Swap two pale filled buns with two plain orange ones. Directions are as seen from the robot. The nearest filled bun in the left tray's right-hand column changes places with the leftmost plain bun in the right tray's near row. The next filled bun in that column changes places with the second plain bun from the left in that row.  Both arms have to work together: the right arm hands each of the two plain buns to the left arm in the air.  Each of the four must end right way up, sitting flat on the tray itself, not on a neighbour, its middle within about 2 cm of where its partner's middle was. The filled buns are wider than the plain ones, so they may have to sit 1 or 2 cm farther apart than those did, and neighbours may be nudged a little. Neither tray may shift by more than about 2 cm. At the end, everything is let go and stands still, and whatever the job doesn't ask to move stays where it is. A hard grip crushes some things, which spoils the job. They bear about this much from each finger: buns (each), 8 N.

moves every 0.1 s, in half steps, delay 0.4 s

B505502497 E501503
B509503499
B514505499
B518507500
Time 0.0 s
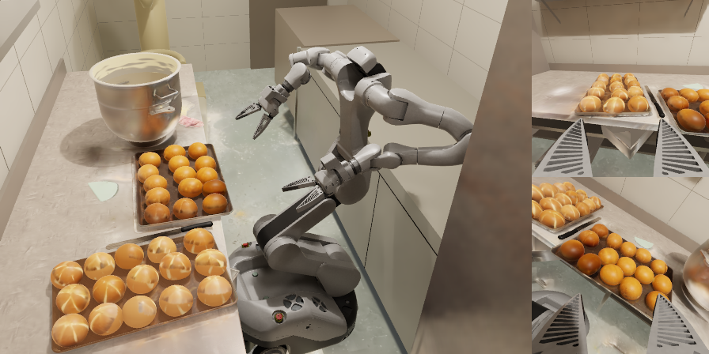C535 R475757712428564472440464571118e564721803 L520758587412533466464501593119e672703588 E500539

B519508500
B520508499
B520509500
B520509500
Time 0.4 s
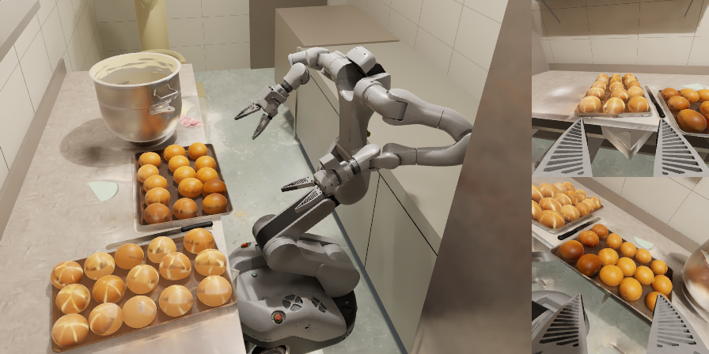C535 R474757711428564472440464572118e563721803 L519758587412533466464501593119e671703587 E500539

B520509500
B520509500
B520509500
B520509500
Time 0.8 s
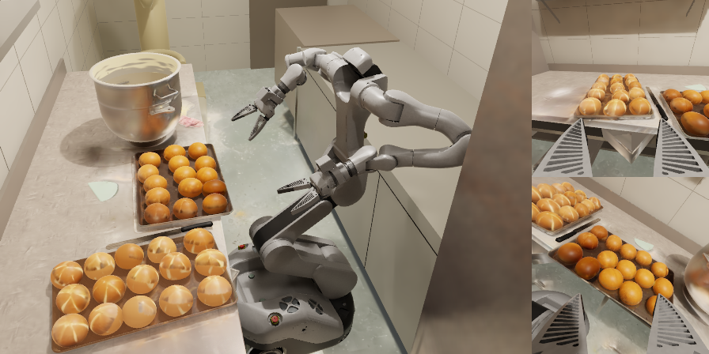C535 R470757708428564472440464572118e559721800 L515758584412533466464501593119e668703584 E500539

B521508500
B521508500
B521508500
B520509500
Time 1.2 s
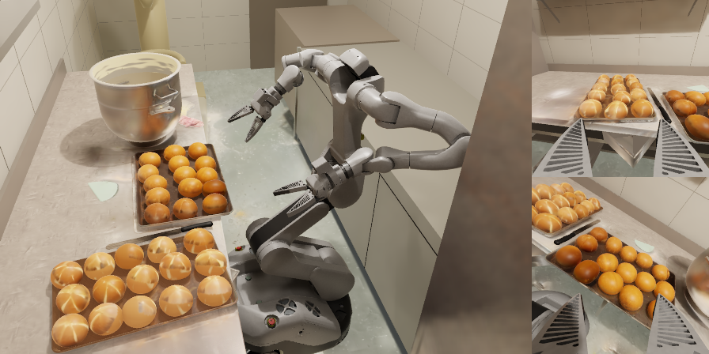C535 R467757705428564472440464572118e555721796 L511758581412533466464501593119e664703581 E500539

B520509500
B520509500
B520509500
B520509500
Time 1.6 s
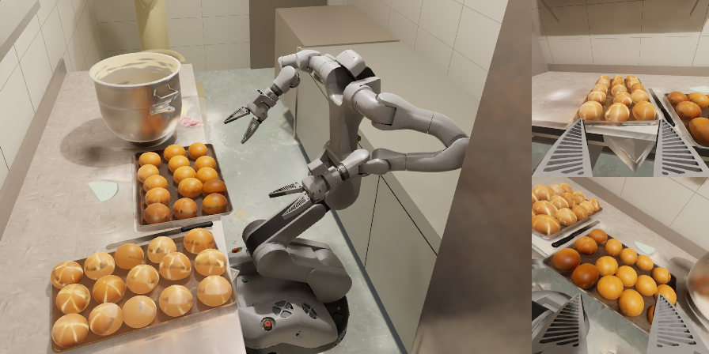C535 R463757702428564472440464572118e552721794 L508758578412533466464501593119e660703578 E500539

B520509500
B520509500
B520509500
B521509499
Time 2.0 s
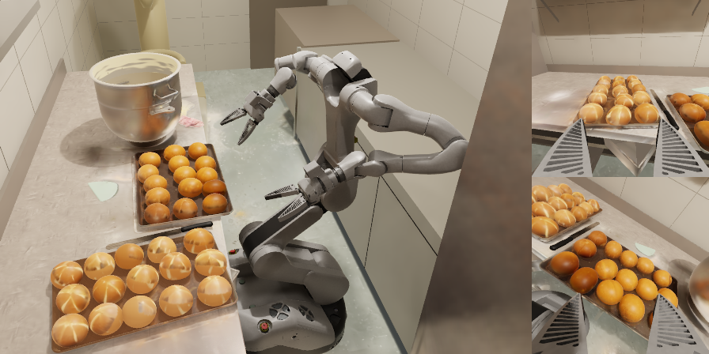C535 R459757699428564472440464572118e548721790 L504758574412533466464501593119e656703575 E500539

B521508500
B521508500
B520508500
B520509500
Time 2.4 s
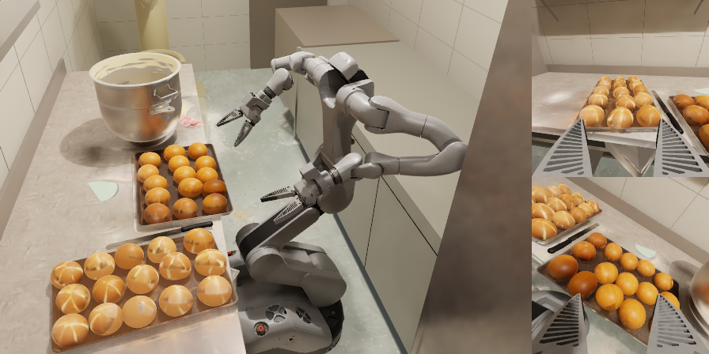C535 R455757696428564472440464572118e544721787 L500758571412533466464501593119e653703572 E500539

B520509500
B520509500
B520509500
B520509500
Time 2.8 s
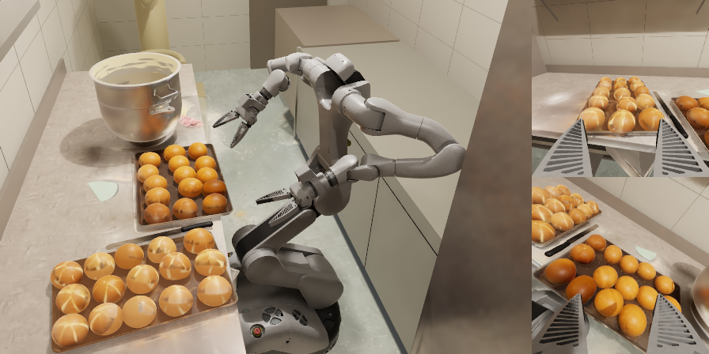C535 R452757693428564472440464572118e540721784 L496758569412533466464501593119e649703569 E500539

B516507500
B511505500
B507504500
hold
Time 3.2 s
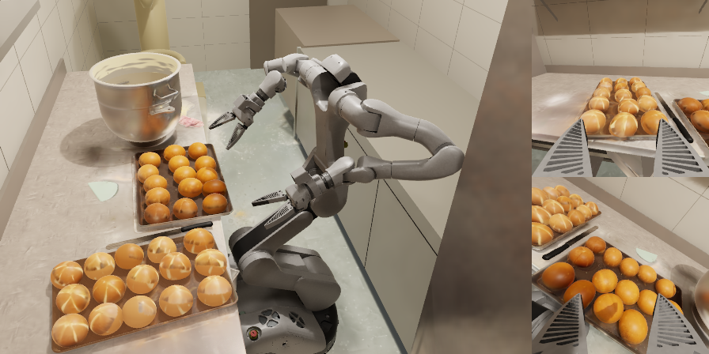C535 R448757690428564472440464572118e537721781 L493758565412533466464501593119e645703566 E500539

hold
hold
hold
R492504493504496495500 L490502503499504496500
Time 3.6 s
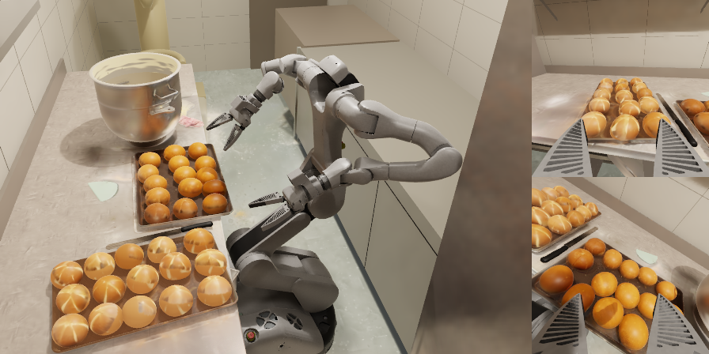C535 R445757688428564472440464572118e533721779 L490758563412533466464501593119e642703563 E500539

R486510486506490489500 L478506507500510489500
R478508484508488488500 L470504513500512487500
R478508484511488487500e434436496 L469504515500512487500e483522488
R477508481511488487500e435436492 L470500513498514489500e480524484
R493516485507490487500 L476496507498510493500
R490512486508490490500 L476500508499510491500
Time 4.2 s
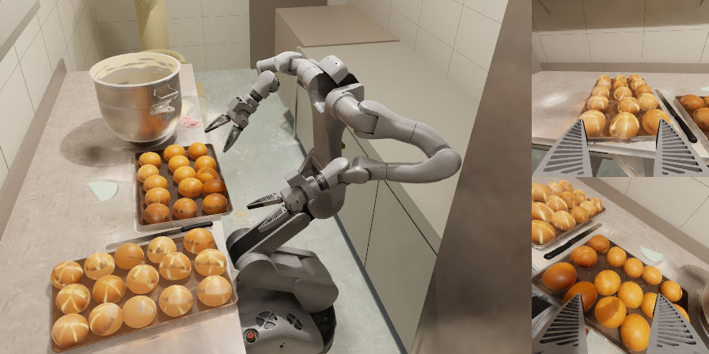C535 R444759686433569471435466568118e527717779 L487760563413538469468503595119e641703561 E500539

R482510485508490488500 L471504509498512487500
R478508484508488488500 L468502506496512488500
R482510485508488488500 L470500506498512489500
R483506483510490489500 L471502505498512489500
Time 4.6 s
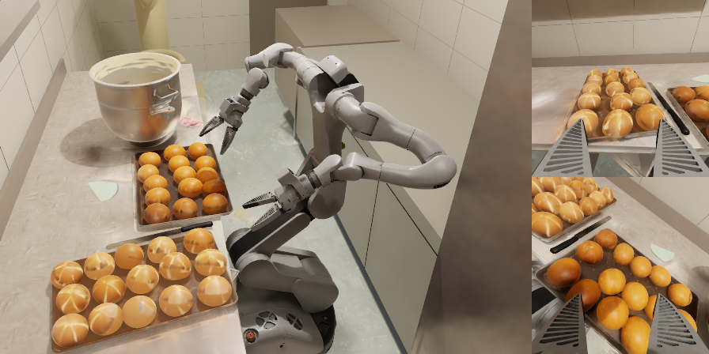C535 R440761683441575470428468562118e517708778 L483761565414544475475505597119e637706558 E500539

R465482473509490493500e407508463 L469502504498512489500
R457472466512486491500e373512440 L468504506498512489500
R452468462512484489500e365496431 L469502504496510488500e436462460
R452466449514480486500e359472425 L471502503496510488500e436458465
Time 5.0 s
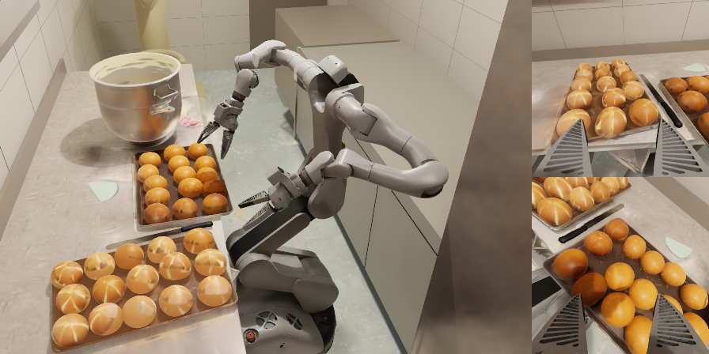C535 R440767681453583471420474554118e507704774 L477762568417553484485506599119e627705549 E500539

R456462438516474484500e354442421 L469502504498512487500
R461460431517470483500e354410415 L470506506498514487500
R463456430521468482500e357386411 L470504506498512489500
R469456432523466483500e363368407 L472504507498510489500
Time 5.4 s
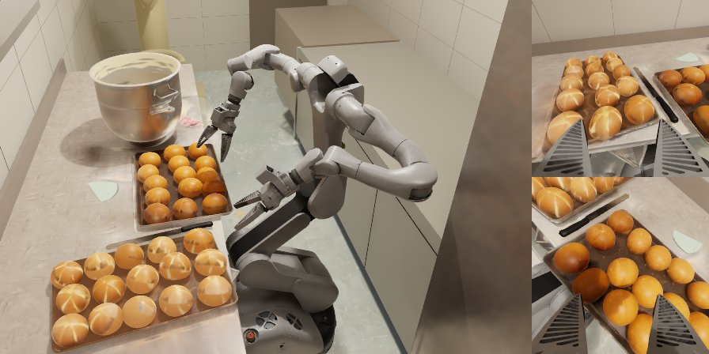C535 R439772680458587473418477552118e500707770 L471764570421561490493508599119e615699541 E500539

R471454439527466484500e370354405 L473502505498512489500
R474456448529468485500e382344403 L475504506498512489500e448468492
R472456458531470485500e392338403 L475504506498510489500
R469456474531474492500e412346412 L472490501498508493500
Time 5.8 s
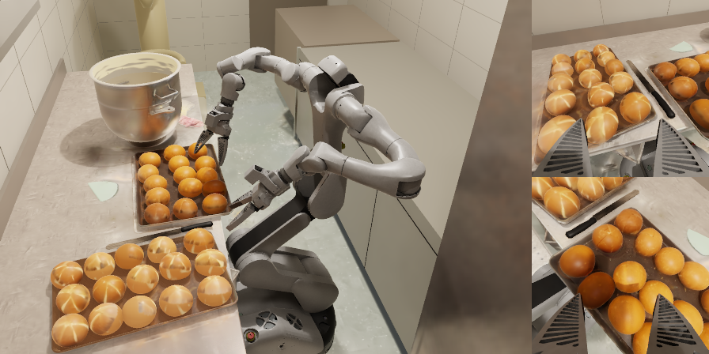C535 R437774674468590471414484548118e490708765 L466766571427568496501508600119e603691536 E500539

R467458484529478495493e429358418 L458468494496508499500
R466460484524482498493e446380426 L450462491496510499500
R470460472513486498500e461414435 L450462493496510499500e443514480
R487472464507490498500 L447462494496510499500e436550477
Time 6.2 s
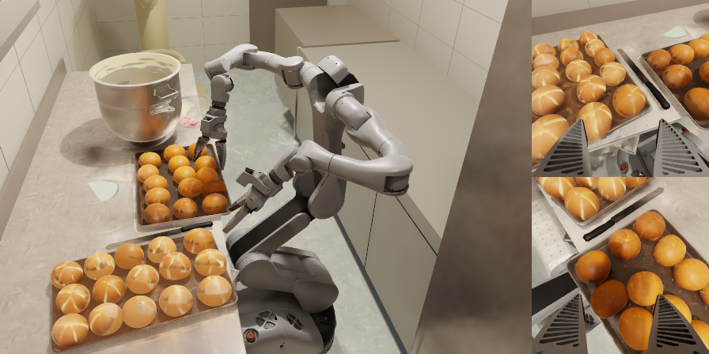C535 R439775664480593470408492538118e479702756 L465771574434575501509507599119e594687535 E500539

R505494468506492494500 L445460500497512497500e426566480
R509502475505492491500 L449460507498512499500e433552487
R507504479506492494500 L451462506497510501500
R511504476506492494500e487470457 L469488504499506496500
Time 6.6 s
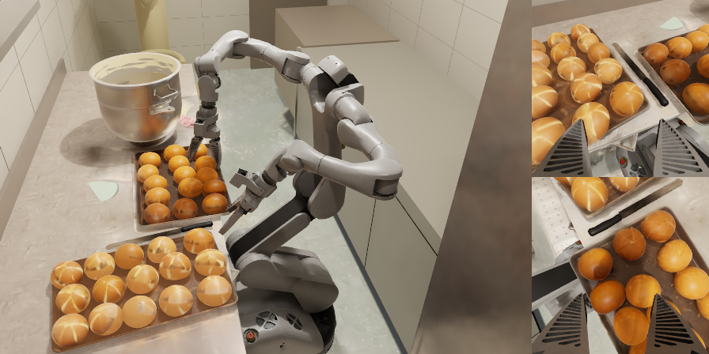C535 R436771660489598482404494526111e467682742 L462773574440580504515506599119e585690532 E500539

R510502472507492492500e489468454 L471492505500508494500
R504496465505492493500 L471494505500508494500
R505500468505492493500 L473494505500508494500e454480499
R509506474505492493500 L476496507499506496500e463470497
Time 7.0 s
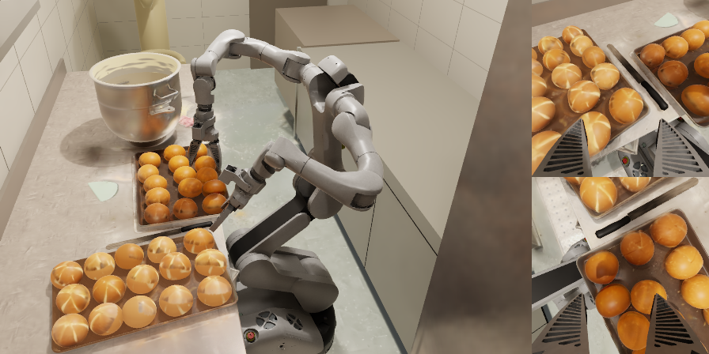C535 R438772655496599486402499521111e464678734 L455770575444582507522506597119e573699529 E500539

R514512477505492493500e496472458 L470490496499504497500
R514516477505492491500e499466455 L471502498499506496500
R503504467504492495500 L477512505500508494500
R505506468504492495500 L480516508500506494500e460482505
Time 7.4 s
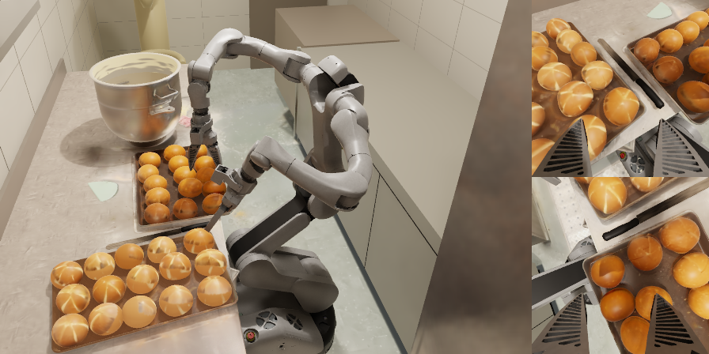C535 R439772649502599489401504516111e462674725 L452772577450586511528504596119e563700529 E500539

R509516475506492494500 L477512505498506493500e463470504
R511518481506494494500e503478456 L472500501499504497500
R512522485504496495500e504474465 L472498501500502500500
R503510480 L486514504
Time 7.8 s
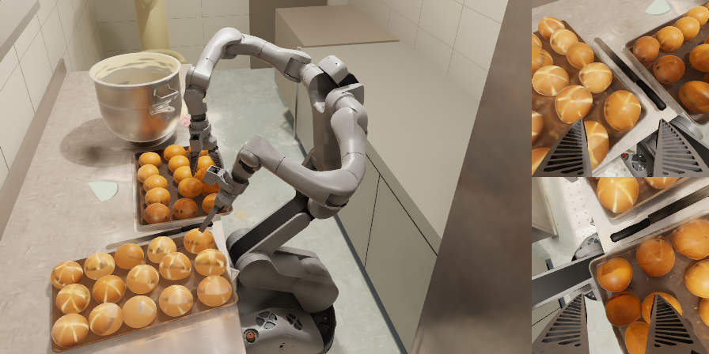C535 R442774645508599493401509512111e461671717 L448774578455588513533503595119e555698530 E500539

R503512484500496500500 L492518504499502497500e487480502
R503516491 L493518502e489474500
R506520496501498496500e504486478 L481498493499500502500
R506520496e505482479 L484502497
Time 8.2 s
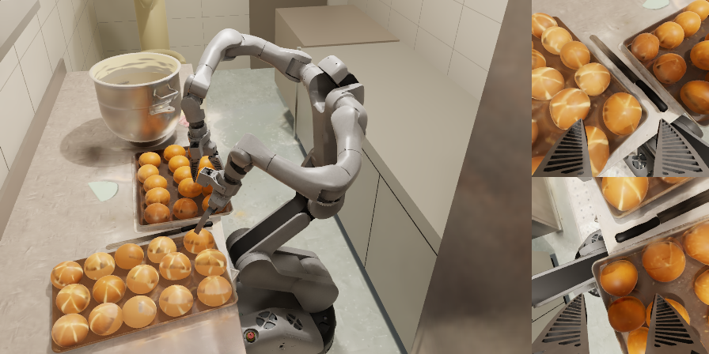C535 R443778642513599496401513509111e461668709 L444776578458590514535502594119e550695531 E500539

R501506485500496500500 L491510501
R501506490 L493512502501502498500e493476502
R501510496 L495512502e491470501
R503510499503498499500 L481490493
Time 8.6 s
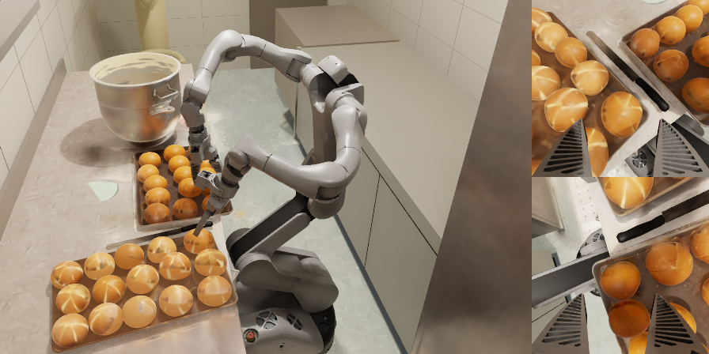C535 R444782641514599497401515509111e461668706 L443779579460590514536502593119e547692531 E500539

R504512499e503490484 L485496495
R504512501e504486489 L494506498
R500504494 L494508498e497478501
R499504496 L496508501e496474501
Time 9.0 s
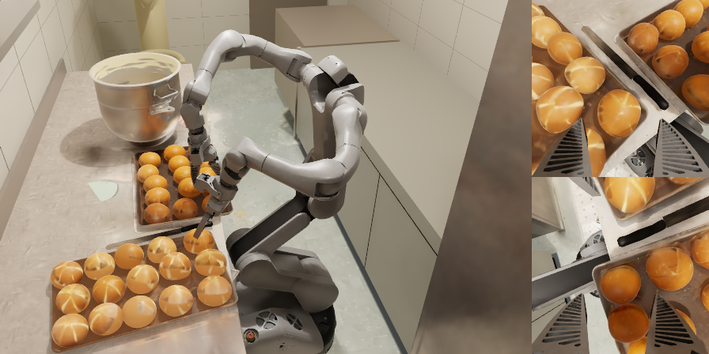C535 R444782639514599497401515507111e461667704 L443783580462591515538500593119e546690532 E500539

R501506498 L483488494
R502508501 L487494500
R504510501 L496504501
R504510499 L496506501
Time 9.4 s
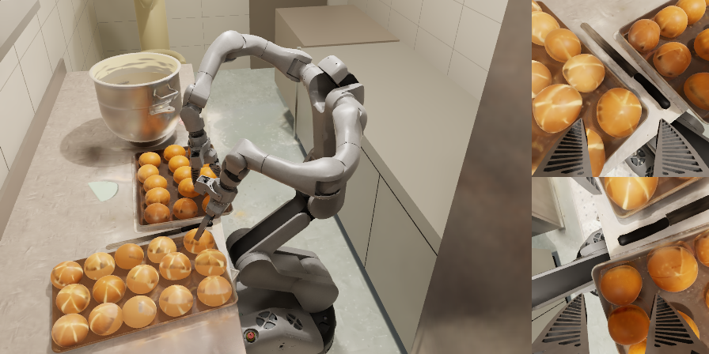C535 R445785639515599498401515507111e462666702 L443785580462591515538500593119e545688532 E500539

R506510500e503494492 L496508501e495482502
R506510500e503492492 L497508503e495478502
R499506497 L484490497
R499504497 L489496500
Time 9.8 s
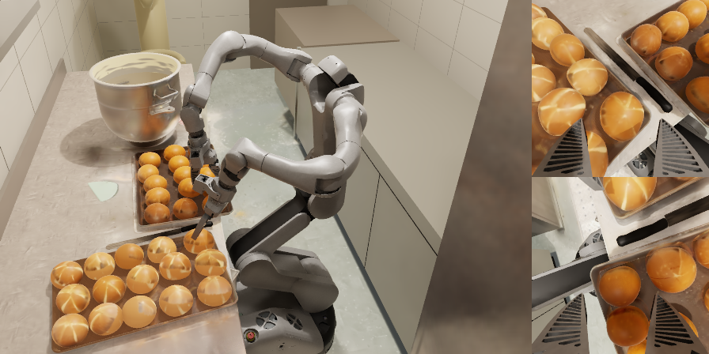C535 R444785639514599498401515507111e461666702 L441784579461591515537501593119e545686532 E500539

R500506500 L497504501
R502506501 L496504501
R502504501 L496504501
R504504501 L497504501e497490501
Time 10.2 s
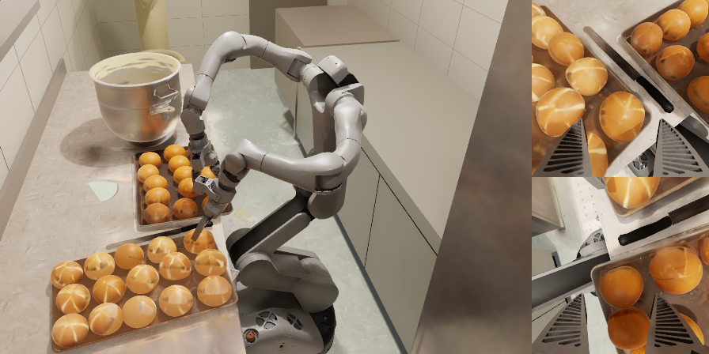C535 R445787639515599498401515507111e462666701 L441785579461591515537501593119e544684532 E500539

R504504501 Le497490501
R504504501 L490490499
R504504501
L502504501
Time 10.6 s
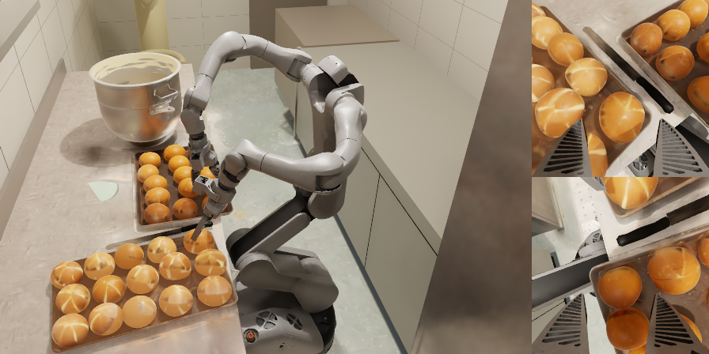C535 R445787638515599498401515507111e462666701 L441785580461591515537501593119e544684532 E500539

L503504499
hold
hold
hold
